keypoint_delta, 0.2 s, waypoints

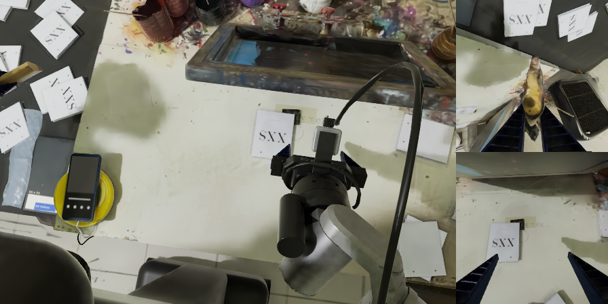R 120 737 151, 10 73 68, 99 1 -15, 103. L -499 681 296, 36 79 51, -50 -30 81, 21. Camera 875, -7 98 20, 100 7 0

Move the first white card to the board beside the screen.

R459549519496497503504496502 L500500500510507483490494517
